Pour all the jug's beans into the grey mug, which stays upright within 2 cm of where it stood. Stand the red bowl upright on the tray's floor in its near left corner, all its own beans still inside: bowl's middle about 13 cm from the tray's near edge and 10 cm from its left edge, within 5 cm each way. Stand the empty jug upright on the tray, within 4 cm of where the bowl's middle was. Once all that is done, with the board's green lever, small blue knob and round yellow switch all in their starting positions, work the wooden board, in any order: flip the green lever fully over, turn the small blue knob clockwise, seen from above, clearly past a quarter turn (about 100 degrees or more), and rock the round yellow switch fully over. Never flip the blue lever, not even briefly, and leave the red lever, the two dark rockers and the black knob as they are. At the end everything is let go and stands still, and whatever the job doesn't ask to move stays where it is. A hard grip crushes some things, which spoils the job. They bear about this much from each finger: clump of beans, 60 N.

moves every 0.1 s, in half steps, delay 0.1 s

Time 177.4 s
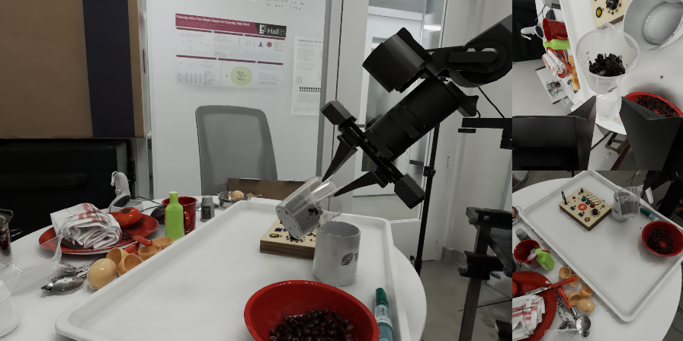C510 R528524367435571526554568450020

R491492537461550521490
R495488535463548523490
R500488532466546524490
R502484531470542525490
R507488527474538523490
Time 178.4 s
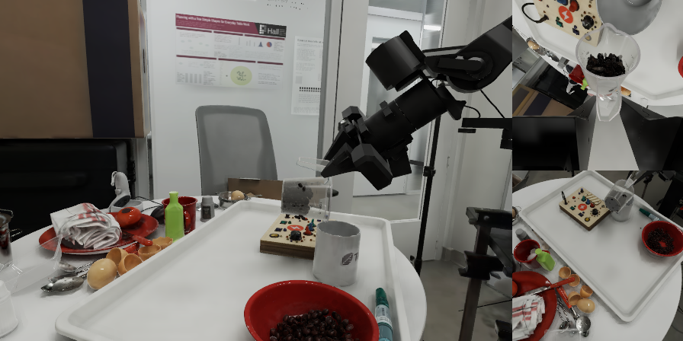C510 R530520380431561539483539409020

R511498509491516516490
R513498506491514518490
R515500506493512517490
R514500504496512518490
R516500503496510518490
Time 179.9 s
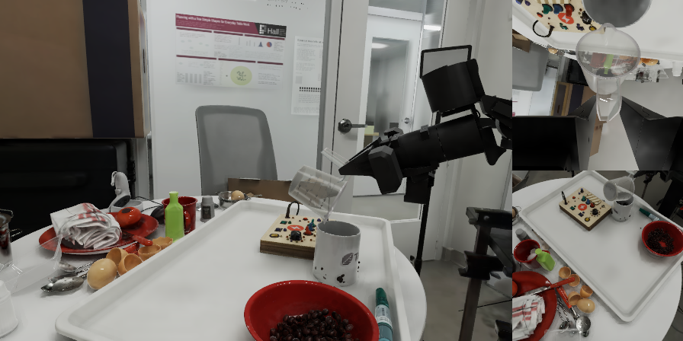C510 R539520382422536551452518414020

hold
hold
R492500494513492487490
R482496489528482476490
R468496485544470462490
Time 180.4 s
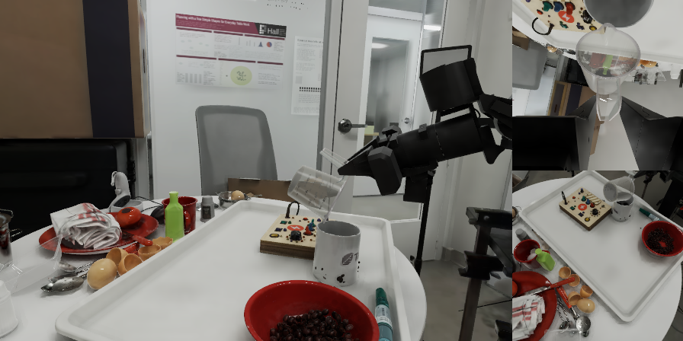C510 R537520381422538550457525413020

R460496482554464454490
R453498480560460453490
R451504480562458452490
R447506480561456454490
R448508482561454454490
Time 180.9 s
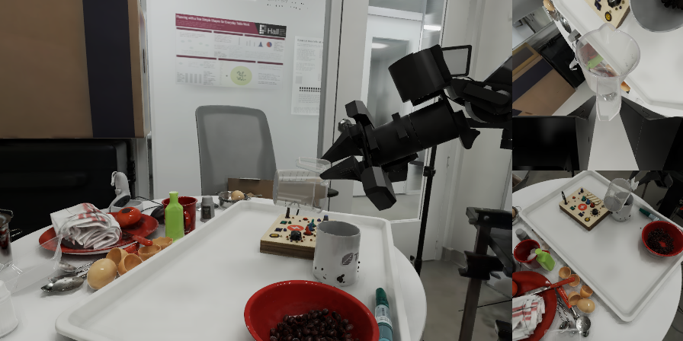C510 R527520377422546542505572431020

R448512482561452456490
R445514480560450459490
R446518482561450461490
R446520482561448461490
R448524484559448461490
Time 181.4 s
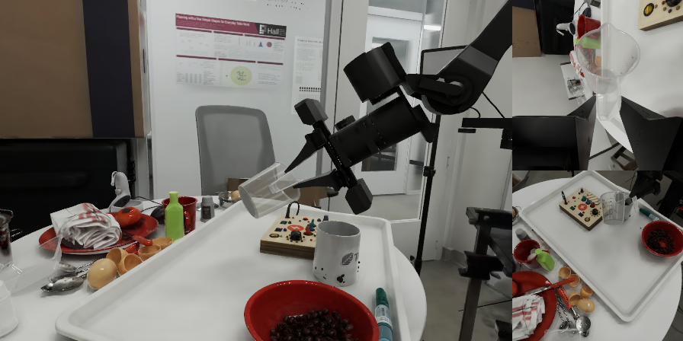C510 R513523372423554533553584488020

R449526485559446463490
R451530485560444465490
R453532486558444466490
R456532487557442468490
R458536489557440468490
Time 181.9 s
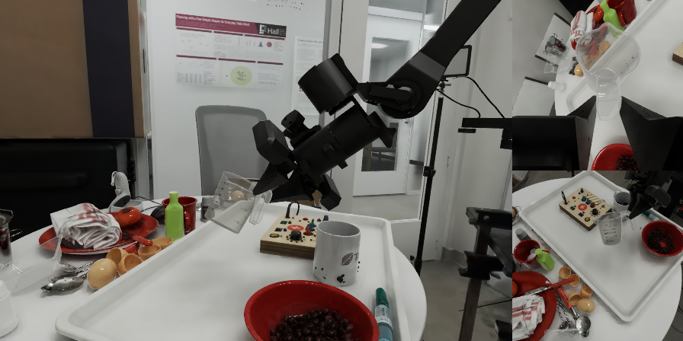C510 R501531369426563525564553555020

R463540489558438470490
R468542492558438470490
R472558492549446475490
R472572492540456480490
R483572493520476489490
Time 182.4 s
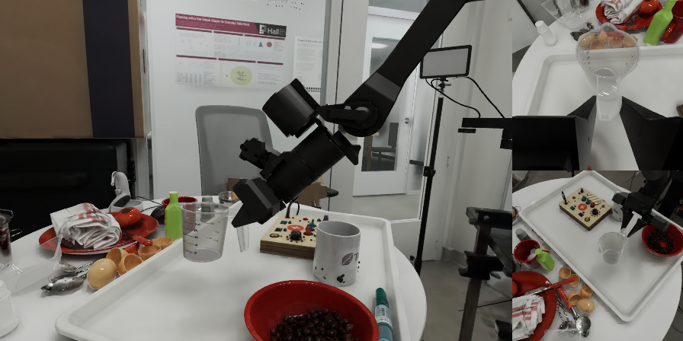C510 R493543367431570517530506595020

R493566498505492496490
R499546498
R500530500
R499512498
hold
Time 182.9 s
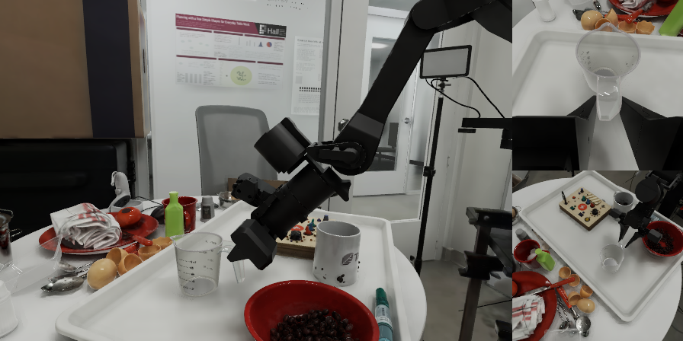C510 R492555366432572516523500597020

hold
hold
R500500500500500500516
R502500499500500500516
R500500500500500500515
hold
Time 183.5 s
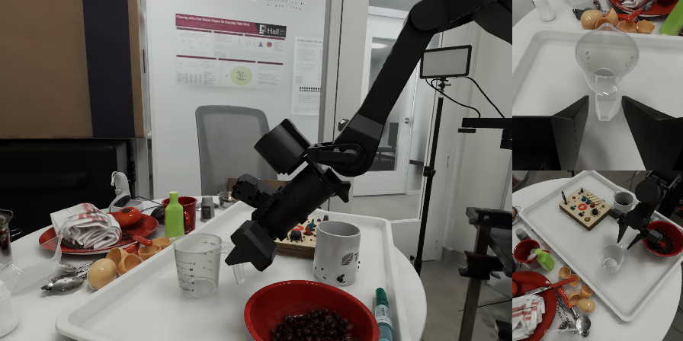C510 R492555366432572516523500597037

hold
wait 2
R514476497
R528450495
R544430517496502489500
R551420546495504478500
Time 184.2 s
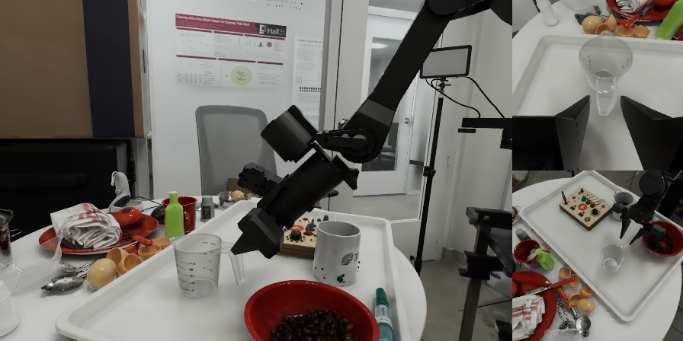C510 R495546367433572516524501597035

R553442590494504475500
R552474618494504477500
R547504630495504478500
R544522631495504478500
R537546623495502478500
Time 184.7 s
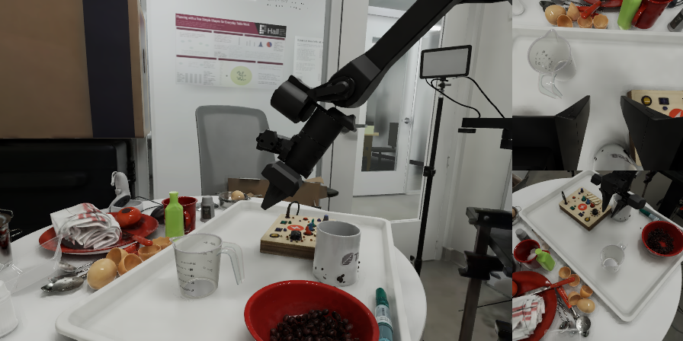C510 R508541395450586514528501596035

R530558614494502481500
R521562582495502485500
R511552553497502492500
R503528522
R500510506
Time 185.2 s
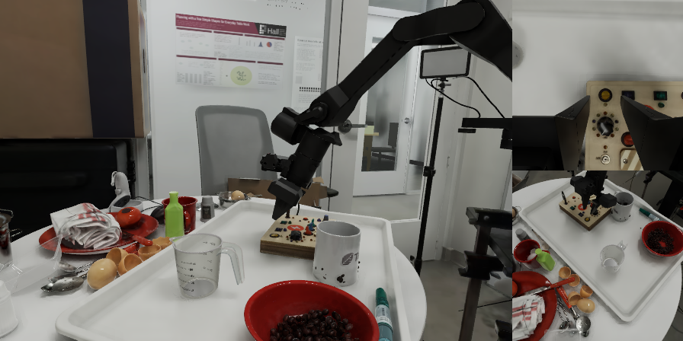C510 R513553412460591511530502595035

hold
hold
hold
hold
R500508500500500500464
R497518499500498500464
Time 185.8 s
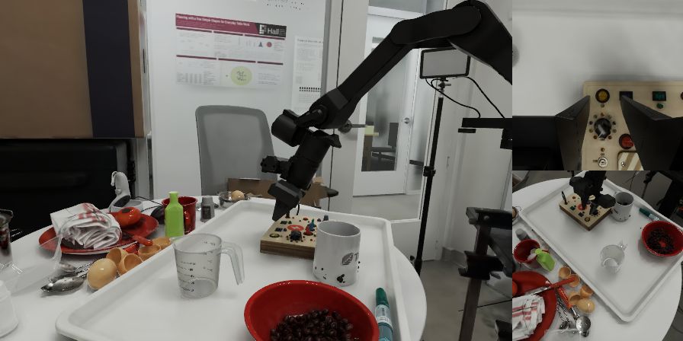C510 R513554413459591511530501595028

R499526498499500498479
R499526498
R497522499
R498522501
R500522500
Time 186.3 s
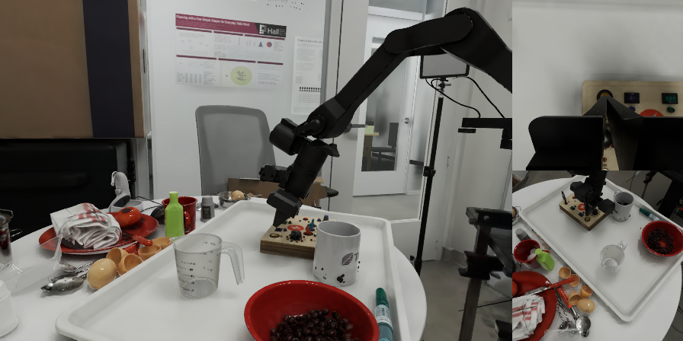C510 R512559413460591511529501596000

R501518502
R501514502
R502514499
R502508499
R503504501
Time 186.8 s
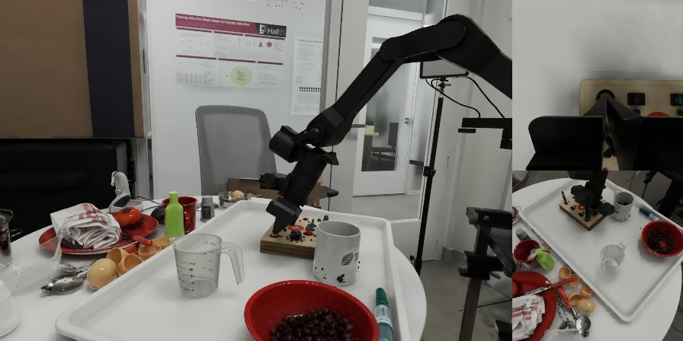C510 R512563413460591511529501596000

hold
hold
hold
R500474500
R502450499
R528450514499498496500
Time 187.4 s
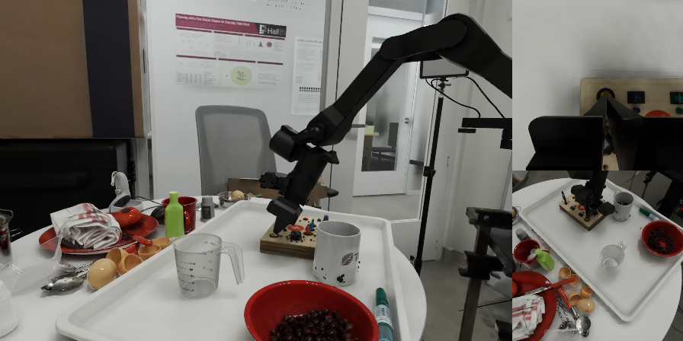C510 R512560412460591511529501596000

R554464530499500490500
R575486542497500486500
R580498543496500487500
R582502544496500487500
R583502546496500487500
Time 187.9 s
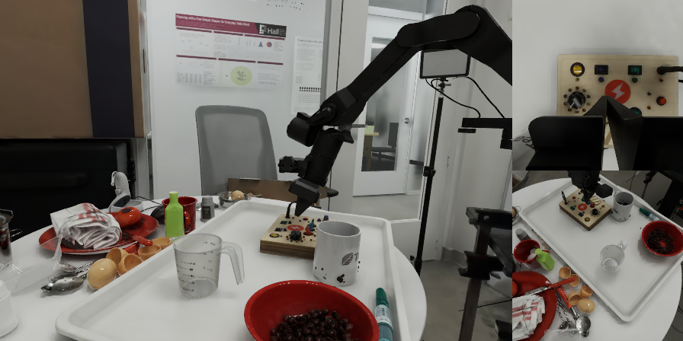C510 R527554421468594508529502596000

R565506537496500489500
R552512531499500490500
R526510515500500494500
R508504504
hold
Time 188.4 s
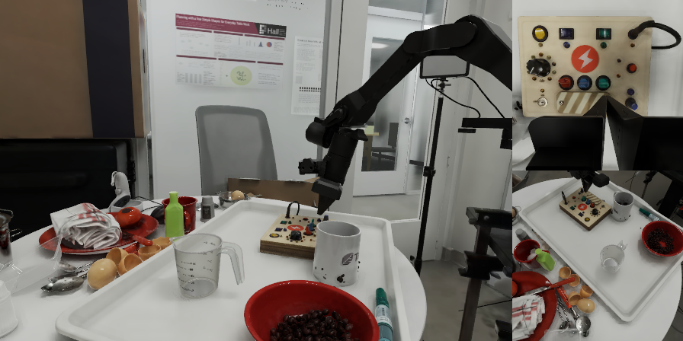C510 R540556428475597506529501596000

hold
hold
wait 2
R501512502
R501526502
R495524504
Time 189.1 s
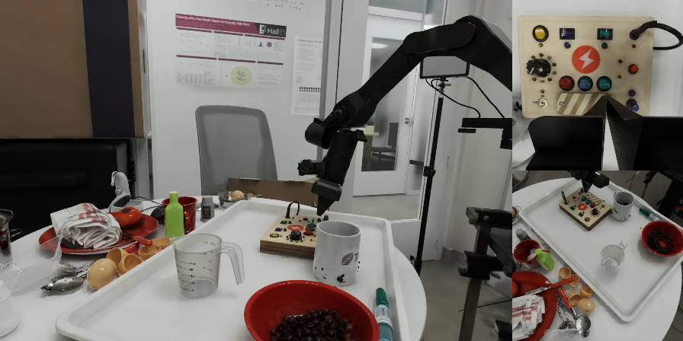C510 R540558428475597506529501596000

R491516503
R487504504
R485500505
R491498505
hold
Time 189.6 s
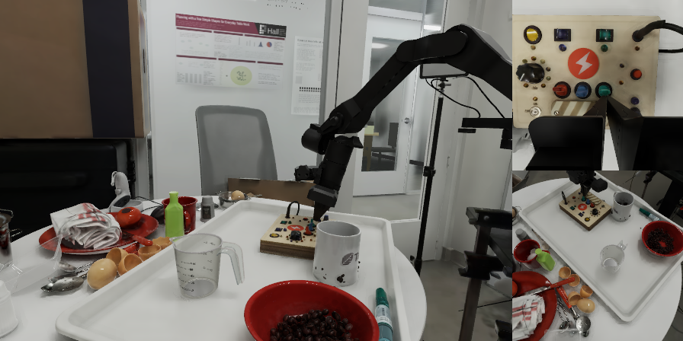C510 R538560429475597506529501596000

hold
hold
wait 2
R508482497
R517466494
R528470514495502485500
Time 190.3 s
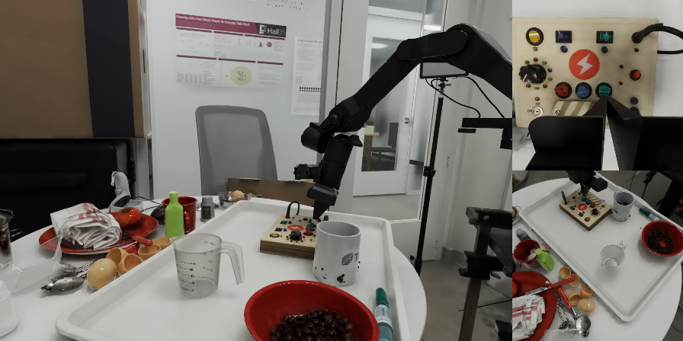C510 R538558429475597506529501596000

R534482533491502472500
R537492540488500464500
R537502536486500465500
R520502523493500479500
R506502506498500494500
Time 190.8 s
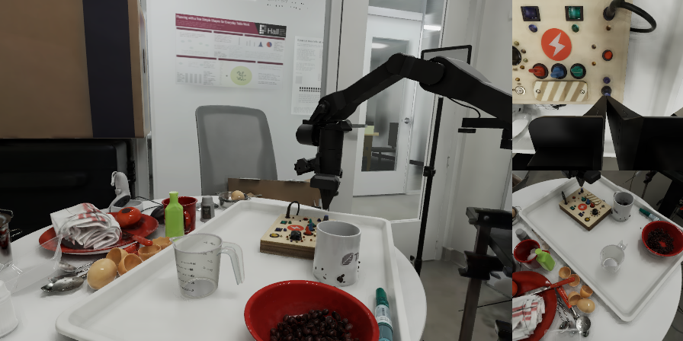C510 R546555436498600498531502595000

hold
hold
hold
hold
R499504498500500500524
R498508501500498500524
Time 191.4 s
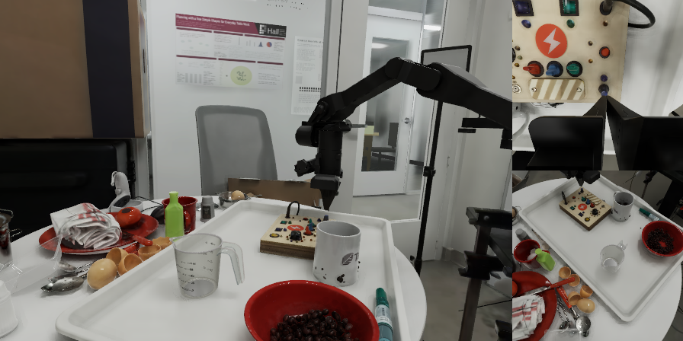C510 R546555437499600498531502595003

R499516503500498500518
R499520503
R500522500
R500520500
R500514500
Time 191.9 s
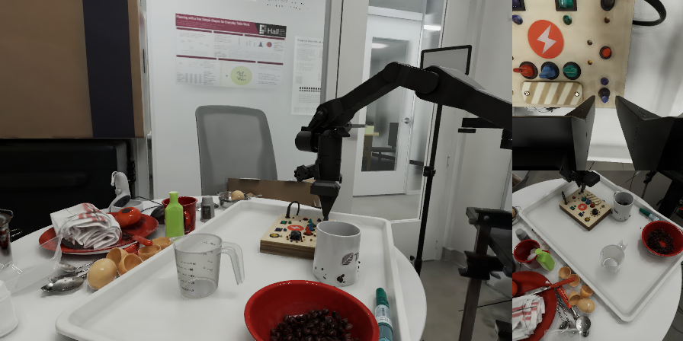C510 R546559437499600498530502595023

R500508500
hold
hold
hold
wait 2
R500500500500500500476
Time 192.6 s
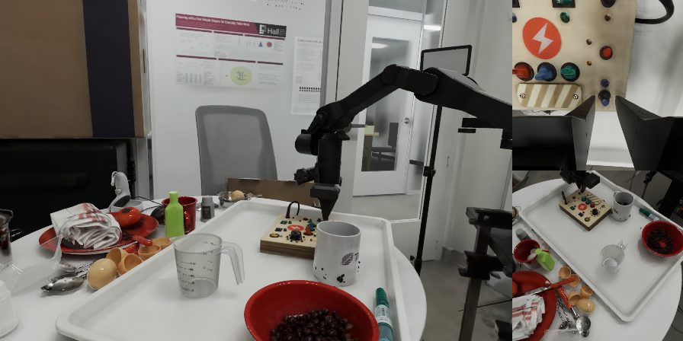C510 R546561437499600498530502595023

R500500500500500500476
R500500500500500500490
R502500499500500500492
R500500500500500500492
R502500499499500498492
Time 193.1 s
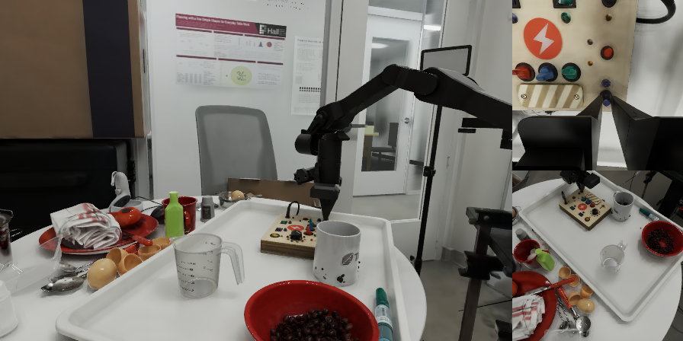C510 R546561437499600498530502595008

R498500501500532500492
R500500500500566500492
R499500498499600503492
R500500500499616503492
R502500499497624503492
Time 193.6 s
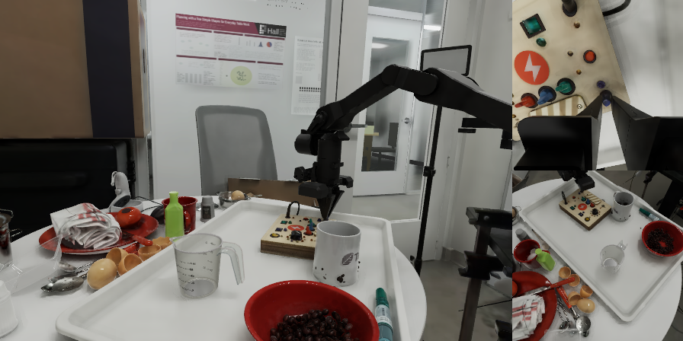C510 R546561437499600498579502561008

R502500499497624503492
R500502500499622503492
R499502498498624501492
R499500498498624501492
R500500500497624503492
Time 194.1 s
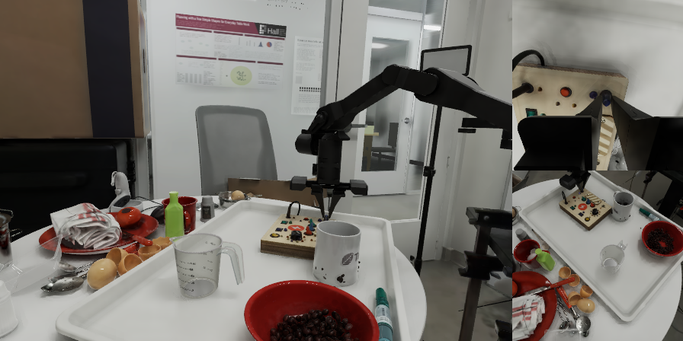C510 R545561437499600499595500469008

R500502500499606503492
R502502499498590501492
R500500500500548500492
R499500498500516500492
hold
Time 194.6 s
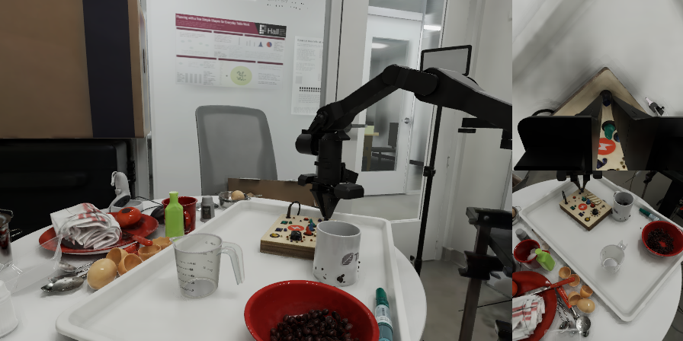C510 R545561437500600500551499414008

hold
hold
R502500499498500501540
R499500498498500501540
R498486501500500500535
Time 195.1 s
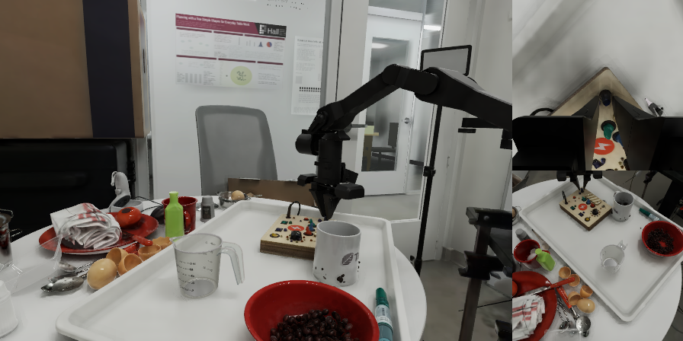C510 R545561437500600499551499414036

R502474499500500500513
R504452494
R508438491
R509440489
R507450489
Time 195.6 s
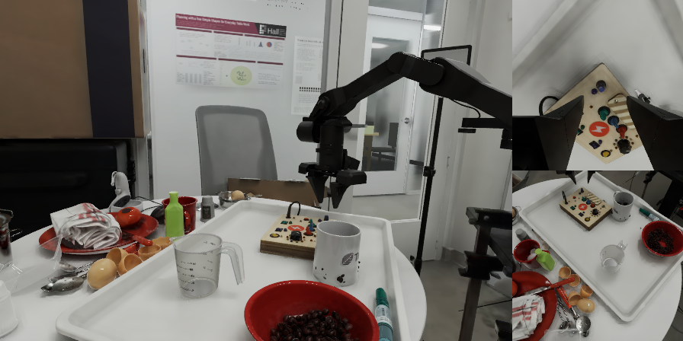C510 R546551436500600499551499414050

R504474494
R501490497
hold
hold
hold
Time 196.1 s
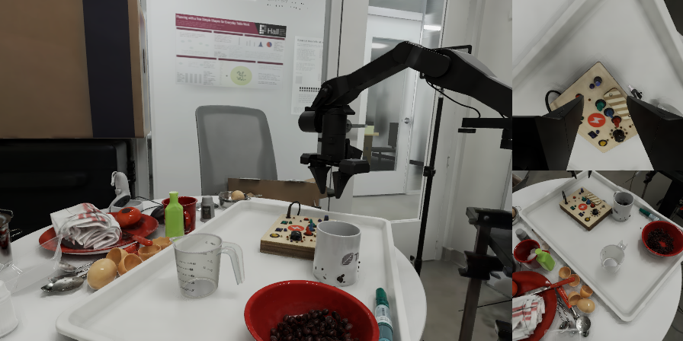C510 R546546435500600499551499414050

hold
hold
hold
hold
hold
